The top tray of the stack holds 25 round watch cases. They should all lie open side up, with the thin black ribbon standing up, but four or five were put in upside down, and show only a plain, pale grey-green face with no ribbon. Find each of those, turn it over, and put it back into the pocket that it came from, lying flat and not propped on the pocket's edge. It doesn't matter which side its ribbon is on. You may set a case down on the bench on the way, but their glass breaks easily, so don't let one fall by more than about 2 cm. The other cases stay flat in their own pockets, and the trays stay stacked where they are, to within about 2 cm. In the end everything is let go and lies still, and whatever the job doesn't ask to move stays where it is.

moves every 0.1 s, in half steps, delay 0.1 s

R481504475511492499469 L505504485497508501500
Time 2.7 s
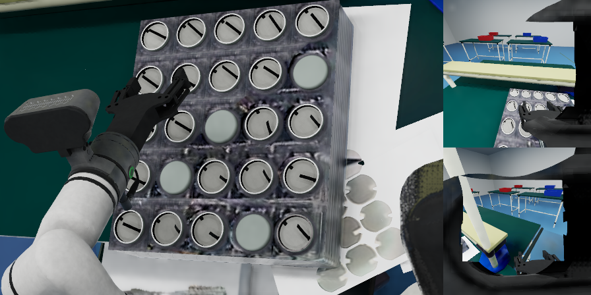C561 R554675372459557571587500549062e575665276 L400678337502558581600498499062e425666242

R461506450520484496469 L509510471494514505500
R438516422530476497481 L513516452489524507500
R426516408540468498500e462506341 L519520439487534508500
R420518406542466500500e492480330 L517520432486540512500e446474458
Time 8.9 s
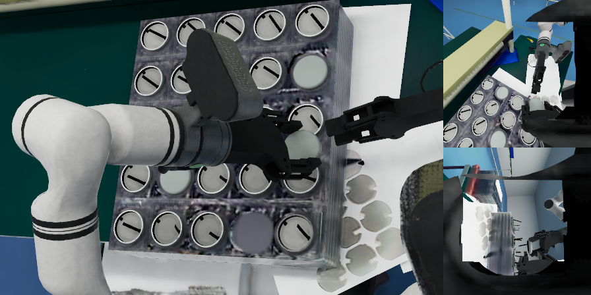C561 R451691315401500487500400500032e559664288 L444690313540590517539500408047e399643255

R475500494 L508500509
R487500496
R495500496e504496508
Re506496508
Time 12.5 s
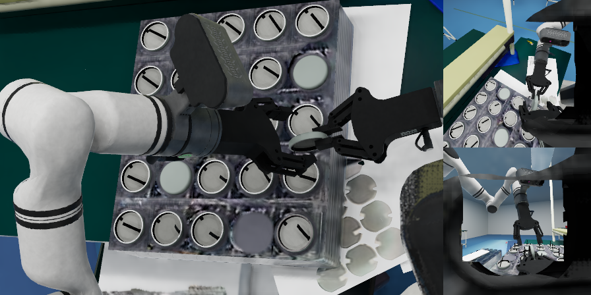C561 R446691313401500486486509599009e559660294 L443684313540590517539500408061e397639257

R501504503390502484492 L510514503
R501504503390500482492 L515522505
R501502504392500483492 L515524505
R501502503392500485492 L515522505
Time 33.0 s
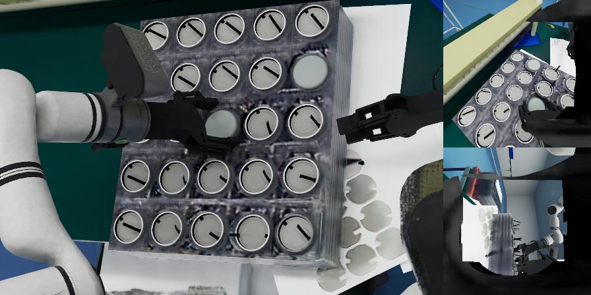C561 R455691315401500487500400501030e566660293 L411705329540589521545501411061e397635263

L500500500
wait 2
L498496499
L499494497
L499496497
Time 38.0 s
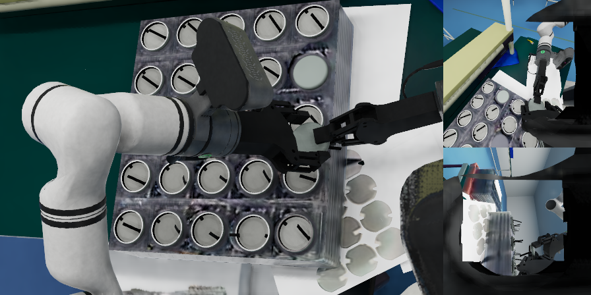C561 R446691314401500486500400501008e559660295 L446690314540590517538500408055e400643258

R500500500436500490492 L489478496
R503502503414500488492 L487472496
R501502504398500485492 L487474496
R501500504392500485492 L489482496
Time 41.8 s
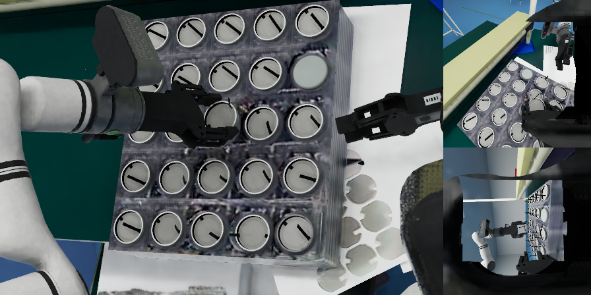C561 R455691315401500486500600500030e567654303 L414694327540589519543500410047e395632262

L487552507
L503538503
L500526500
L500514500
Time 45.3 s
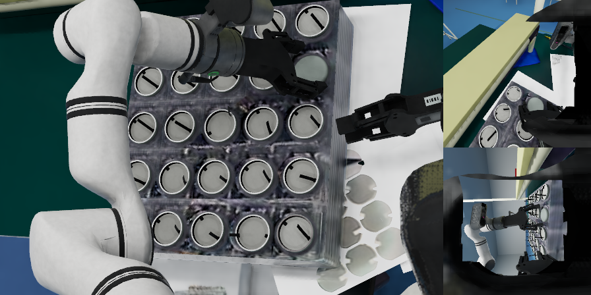C561 R455691315401500486500600500030e567654303 L443703343541590518539501408061e409637276

L502508501
L500508500
L500508500
L499508497
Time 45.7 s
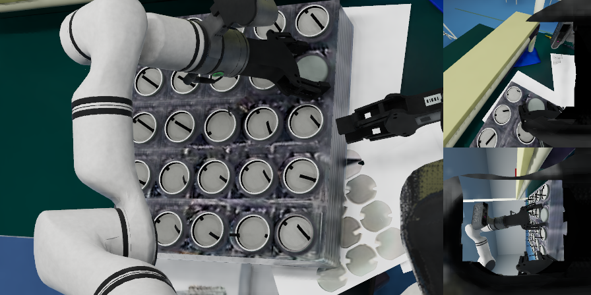C561 R455691315401500486500600500030e567654303 L444704343541590518538501408061e410638277

L499508497
L501508498
L500500500
hold
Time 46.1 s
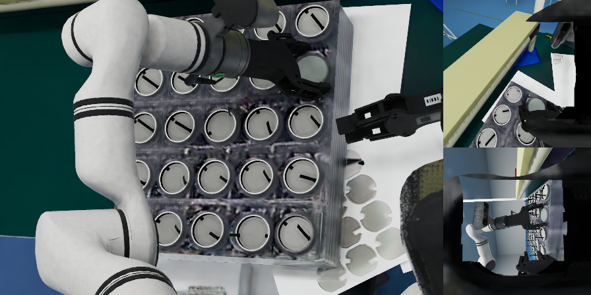C561 R455691315401500486500600500030e567654303 L444705344541590518538501408062e410638276

L498500499
hold
hold
L497498497500500500479
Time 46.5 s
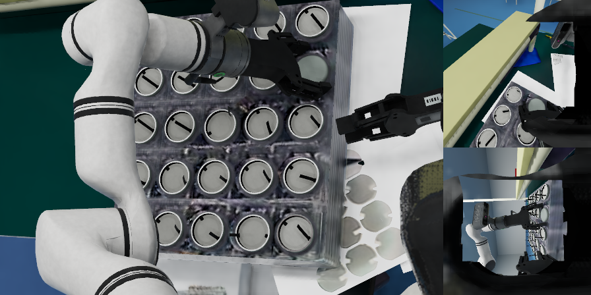C561 R455691315401500486500600500030e567654303 L444705344541590518538501408062e410638277

L497498495499498502479
L497498497499498502487
L499500497500500500494
L498498499500500500494
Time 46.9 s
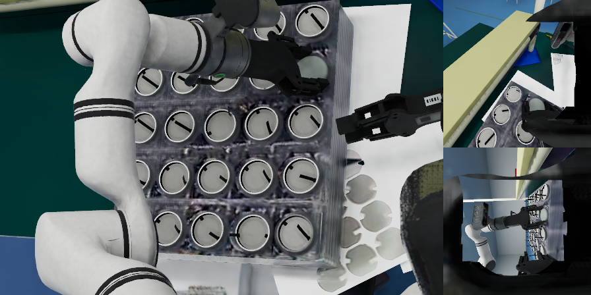C561 R455691315401500486500600500030e567654303 L444705343540590518539501408047e409638276

L498496499500500500495
L498476499500500500505
L500458500
L503436482
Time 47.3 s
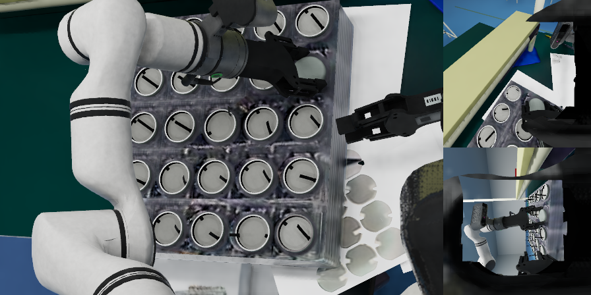C561 R455691315401500486500600500030e567654303 L443702343540590517539500408047e408637276

L503424457
L504452421
L503482396
R490500499 L503500398
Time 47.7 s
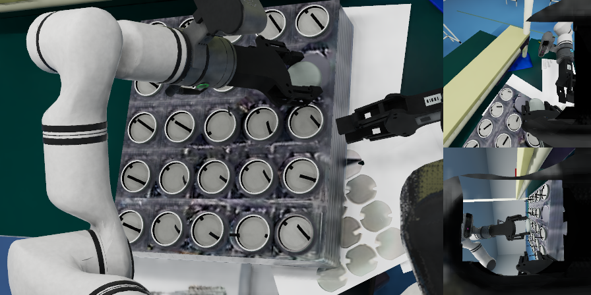C561 R455691315401500486500600500030e566654303 L445690331540590518539501408047e403637270

R480500498 L501502416
R468498494 L500502439
R460498494 L501500456
R466498496 L500498479e504510489
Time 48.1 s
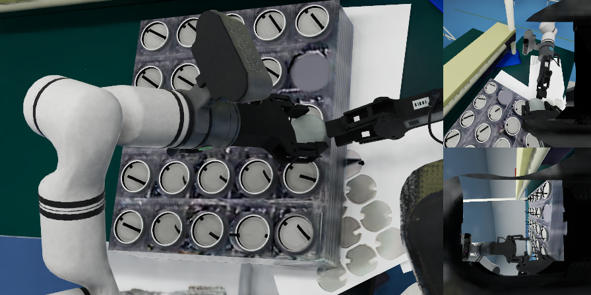C561 R451692314401501486501600500030e564654302 L446690316540590518539501408047e400642258

R474498496 L500500492
R488498498
R494498498
hold
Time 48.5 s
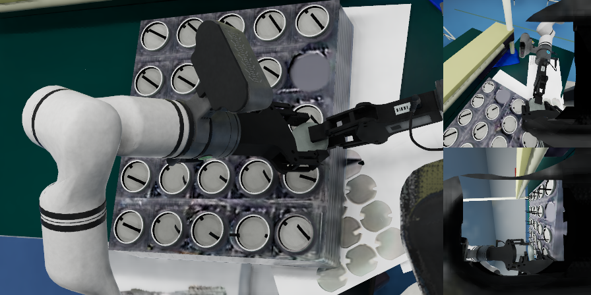C561 R446691314401500486500600500030e560655302 L446690314540590518539501408047e400643257

hold
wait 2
R499500502500500500470
R500500500500500500470
R500498500500500500483
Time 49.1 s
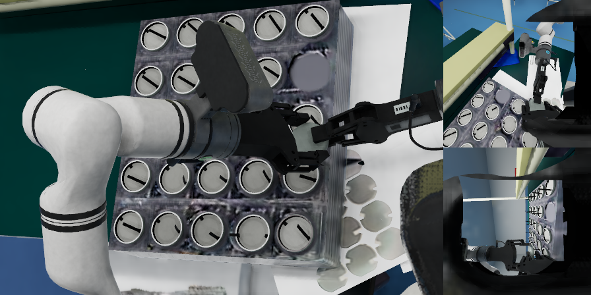C561 R446691314401500486500600500013e560655302 L446690314540590518539501408047e400643257

R500502500500500500492
R503500499500500500492
R500500500500500500492
hold
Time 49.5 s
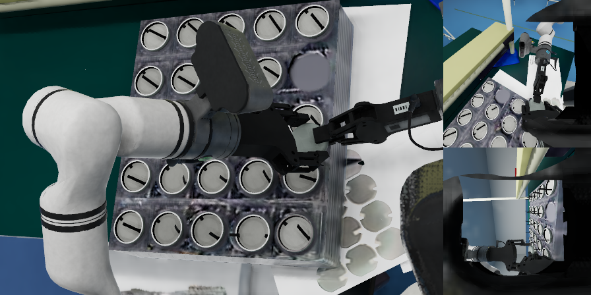C561 R446691314401500486500600500009e560655302 L446690314540590518539501408047e400643257

hold
hold
hold
L500500500498500499516
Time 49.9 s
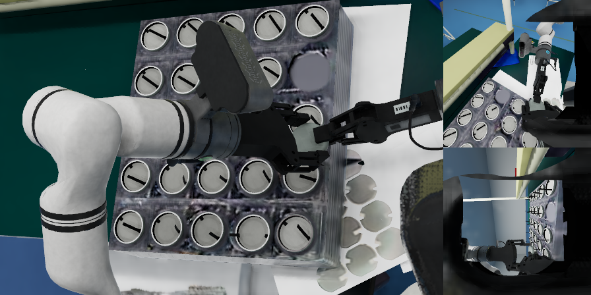C561 R446691314401500486500600500009e560655302 L446690314540590518539501408047e400643257

L498500499498500499516
R500500500532500506492 L494488498500500500510
R500500500564500510492 L489478495
R501500498586500512492 L487474494
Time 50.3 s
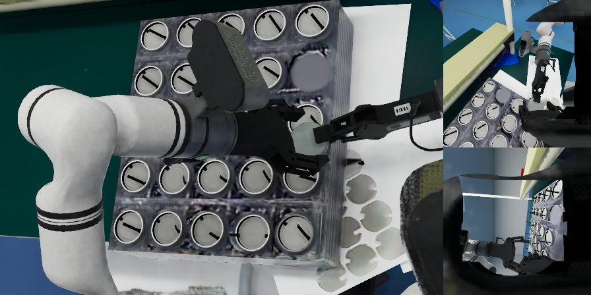C561 R446691314401500486498598518009e560655302 L445689314540590518539500408061e399642257

R501500498603500513492 L487474494
R501500498607500514492 L493482496
R503500499610500516492 L497490497
R501502498610500516492 L499496497
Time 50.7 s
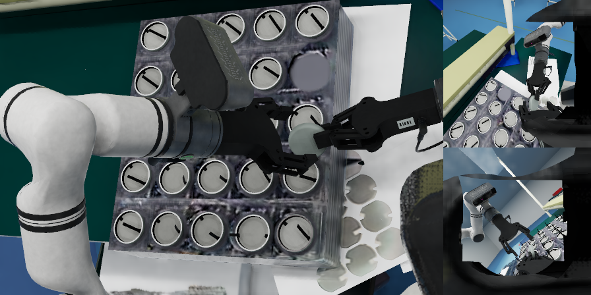C561 R446691314401501486489555583009e560656300 L443685313540590518539501408061e398640257

R501500498610500516492 Le492488500
R501500498610500516492e495516475 L500504500e492490498
R501500498610500516492e493516475 L501506503
R500500494610498516492 L506514502
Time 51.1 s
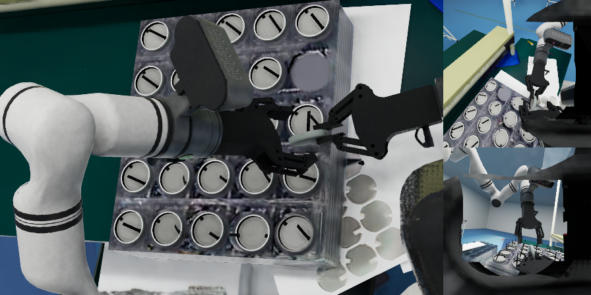C561 R446691314401501487487470594009e560659297 L444685313540590518539501408061e397639257

R501498496610500518492 L510522503
R501500498608500517492 L511524504
R501502498607500514492 L511524504
R500500500584500512492 L507518504
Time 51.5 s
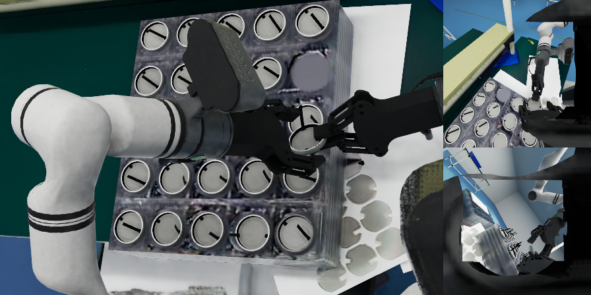C561 R446691314401500486495407537009e559661294 L445689314540590518539501408061e398641256

R501500498562500509492 L505512506
R501500498532500506492 L503506505
hold
hold
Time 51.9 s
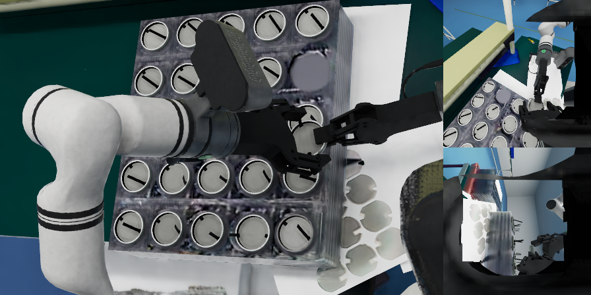C561 R446692314401500486500400500009e558661293 L446691314540590518539501408061e399642256

hold
hold
hold
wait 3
L500500500500500500480
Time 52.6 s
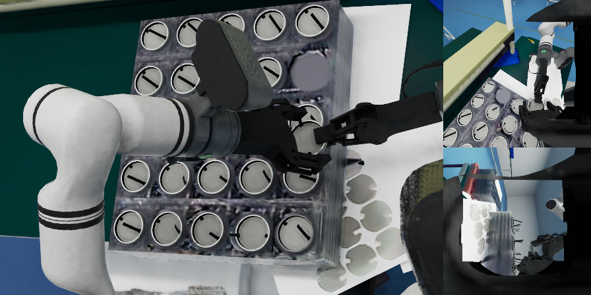C561 R446691314401500486500400500009e558661293 L446691315540590518539500408061e399642257

L500502500500500500480
L500502500500500500488
L501500498498500499494
L501500498498500499494
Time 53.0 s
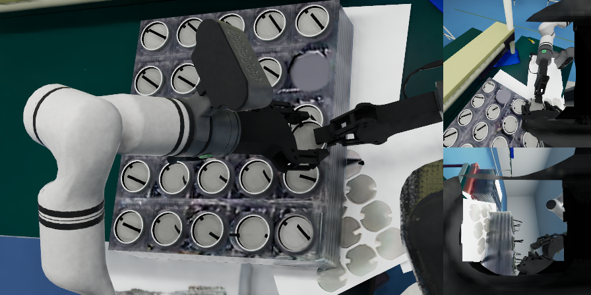C561 R446691314401500486500400500009e558661293 L446691315540590518539500408047e399642257

L501500498500500500494
L501500498500500500504
hold
hold
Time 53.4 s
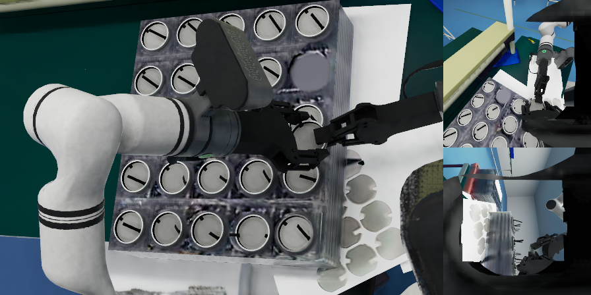C561 R446691314401500486500400500009e558661293 L446691315540590518539500408047e399642257

hold
R500498500500500500523
R500498500500500500523
R514502502500500500517
R526506504
R536506507 L497500516
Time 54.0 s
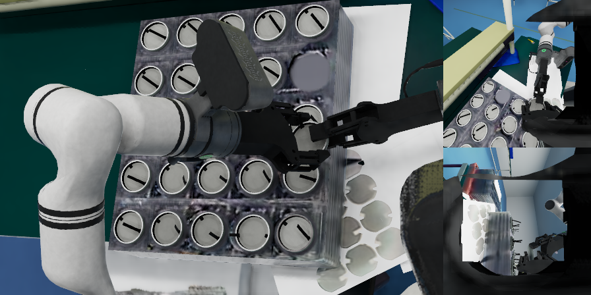C561 R448691314401499486501400500030e559661293 L446691314540590517539500408047e399642257

R538504506 L496500532
R532504504 L494500559
R525504501e527494506 L495498578
R513504500e518494508 L495500597
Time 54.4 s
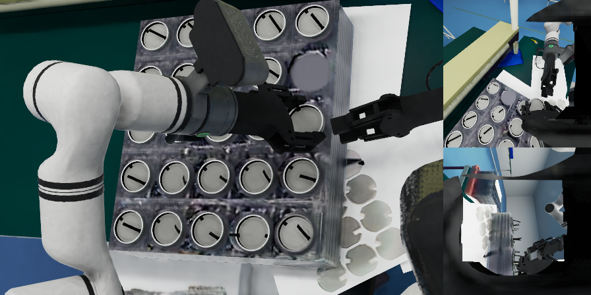C561 R454691315401499486501400500030e563661293 L445691323540590517539499408047e401640263

R505502506 L496502606
L498522585
L500542561
L499552529
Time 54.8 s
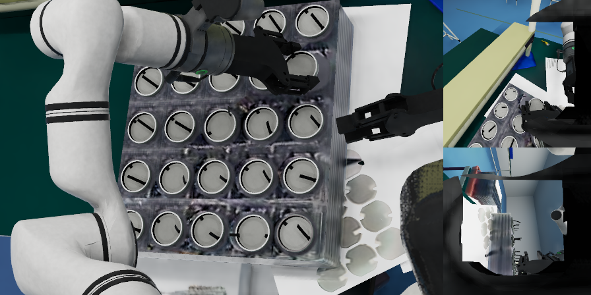C561 R455691315401499487501400500030e565661293 L443695341540590517539500408047e406635275

L503546511
L503534503
L500526500
L499516502
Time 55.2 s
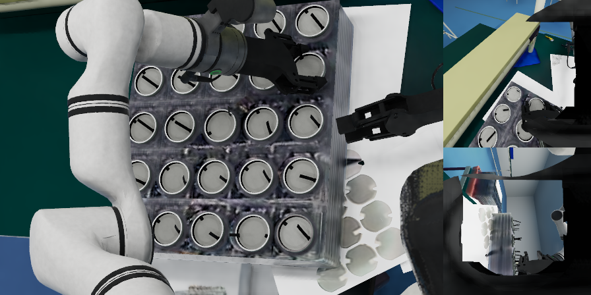C561 R455691315401499486501400500030e565660294 L444703343540590517539500408047e409637277

Re508494509 L498512499
Re508494509 L499506502
R501498504
hold
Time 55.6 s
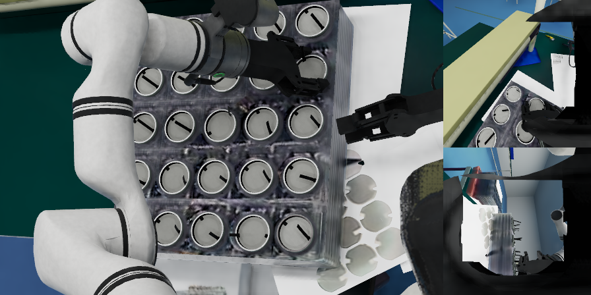C561 R455691315401500486500400500030e565660295 L444705343541590517539500408047e410637277

hold
hold
hold
hold
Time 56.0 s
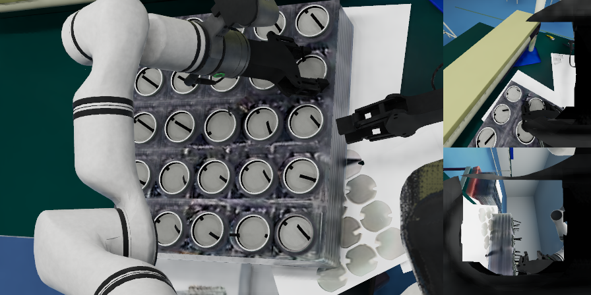C561 R455691315401499486501400500030e565660295 L444705343540590517539500408047e410638277

hold
hold
L500500500500500500515
L500498500500500500515
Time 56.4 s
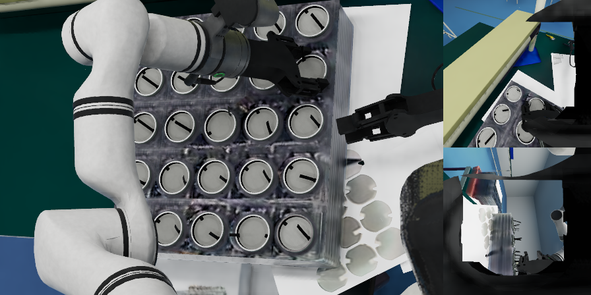C561 R455691315401499486501400500030e566660295 L444705343540590517539500408049e410637277

L498482499500500500510
L499468497
L492446500
L487434496
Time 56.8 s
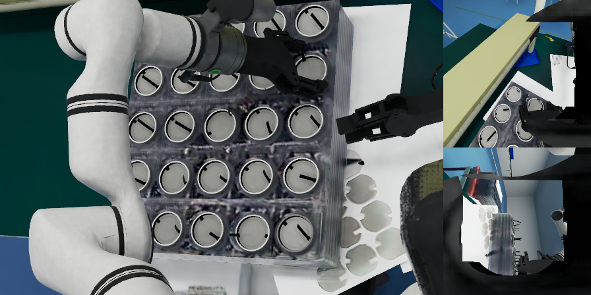C561 R455691315401500486500400500030e566660295 L443701343540590517539500408061e409636277

L479436493
L477444493
L481458494
L487468496
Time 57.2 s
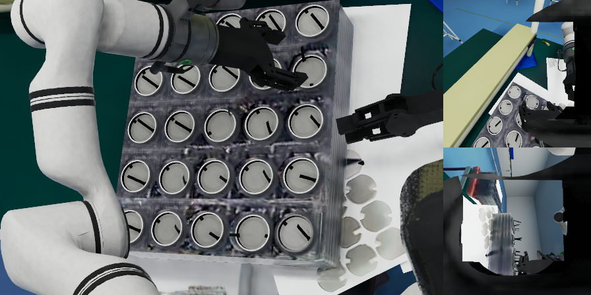C561 R455691315401500486500400500030e566660295 L440689342540590517539500408061e405631277

L493482496
L496492499
hold
hold
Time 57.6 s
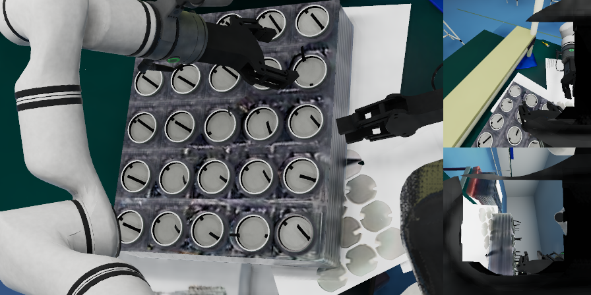C561 R455691315401500486500400500030e566660295 L438686341540590517539500408061e404629277

hold
hold
hold
hold
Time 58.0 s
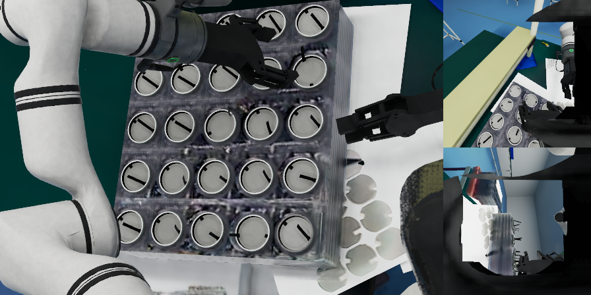C561 R455691315401500486500400500030e566660295 L438686341540590517539500408061e404629277

hold
hold
hold
hold
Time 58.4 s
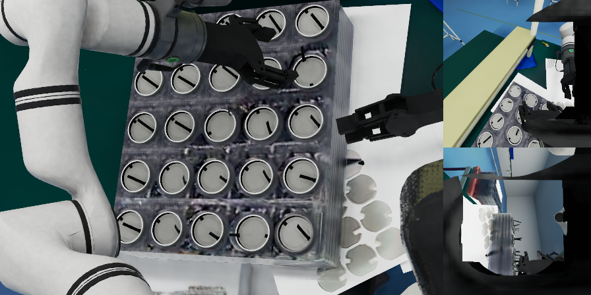C561 R455691315401500486500400500030e566660295 L438686341540590517539500408061e404629277

hold
hold
hold
hold
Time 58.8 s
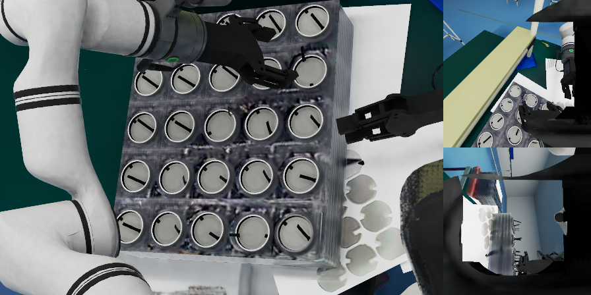C561 R455691315401500486500400500030e566660295 L438686341540590517539500408061e404629277

done
